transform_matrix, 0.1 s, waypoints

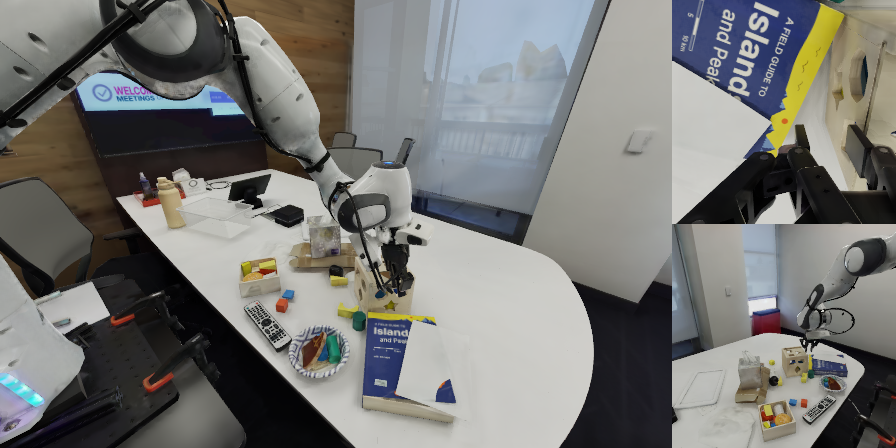R 645 -309 135, 14 -10 -99, 62 78 1, 33. Camera 114 -529 591, 70 57 -43, 63 -77 -1
matrix: -0.770 0.623 0.138 0.645 0.615 0.782 -0.095 -0.309 -0.167 0.012 -0.986 0.135; gripper: 0.033

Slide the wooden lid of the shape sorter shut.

matrix: -0.773 0.620 0.132 0.646 0.610 0.785 -0.111 -0.309 -0.172 -0.005 -0.985 0.132; gripper: 0.035
